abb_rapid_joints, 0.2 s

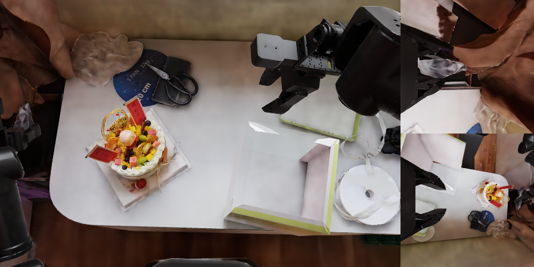R joints 49 -132 -63 -105 -55 43 64, 467 -159 301, 0 34 -94, 100 0 0, 55. L joints -16 31 14 -104 -3 86 -31, 491 506 40, 54 9 -83, 9 -99 -5, 51. Camera 164 -3 992, 30 -1 -95, -2 -100 0
T_ROB_R: MoveAbsJ [49.4,-131.5,-63.0,-105.1,-55.0,43.1,64.2], vmax, fine, tool0;
T_ROB_R: g_MoveTo 55.4;
T_ROB_L: MoveAbsJ [-15.9,31.0,13.6,-104.2,-3.2,86.3,-30.7], vmax, fine, tool0;
T_ROB_L: g_MoveTo 51.4;

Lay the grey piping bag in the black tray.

T_ROB_R: g_MoveTo 56.7;
T_ROB_L: MoveAbsJ [-19.0,27.4,12.7,-93.8,-4.3,78.3,-27.6], vmax, fine, tool0;
T_ROB_L: g_MoveTo 10.9;
